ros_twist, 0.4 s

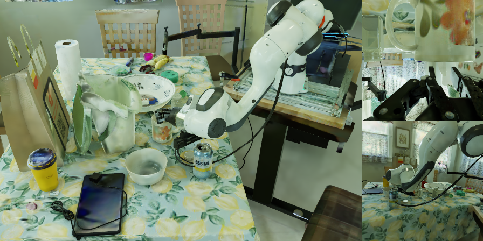R 596 -360 121, -39 -87 -31, 91 -41 0, 30. Camera 1551 262 830, -73 -41 -55, -49 87 1

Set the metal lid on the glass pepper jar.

twist: {linear: {x: 0.031, y: 0.079, z: 0.039}, angular: {x: 0.47, y: -0.24, z: -0.03}}
gripper: {position: 0.030}
